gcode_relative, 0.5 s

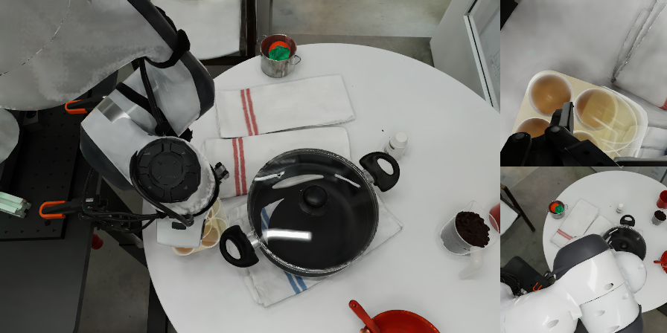R 351 -63 100, -6 33 -94, 82 56 14, 79. Camera 451 -351 765, 0 46 -89, 100 -6 -2

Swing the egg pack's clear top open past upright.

G91 G1 X17.2 Y-3.7 Z9.6 A-7.4 B-0.1 C-9.1 S66.1
